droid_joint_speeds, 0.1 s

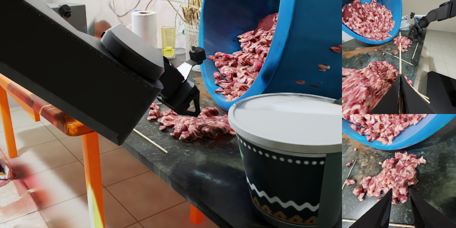R joints -49 25 74 -86 -73 -54 27, 556 -118 75, 68 10 -72, 3 -99 -11, 35. L joints 27 -46 -22 65 37 -69 -6, 466 285 136, 39 -85 -35, -91 -42 0, 3. Camera 69 -748 389, 52 76 -38, 82 -57 0

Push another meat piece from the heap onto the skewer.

[0.01, -0.03, 0.06, 0.08, 0.03, -0.03, -0.05, 0.64, 0.00, 0.00, 0.00, 0.00, 0.00, 0.00, 0.00, 1.00]
